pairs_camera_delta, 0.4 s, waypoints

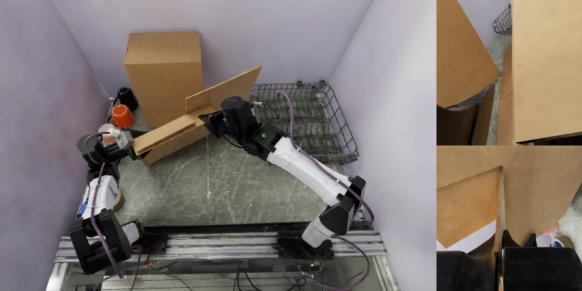R -46 -91 777, -47 -42 78, 23 79 57, 3. L -235 -23 850, 86 -44 26, 49 85 -17, 42. Camera 956, 0 -55 -83

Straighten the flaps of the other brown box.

R: position x=+1 y=-3 z=-5 rotation rx=+0.5 ry=-0.6 rz=+0.8 grip=-3 | L: position x=+0 y=+5 z=+5 rotation rx=-2.9 ry=+0.9 rz=-0.6 grip=+3
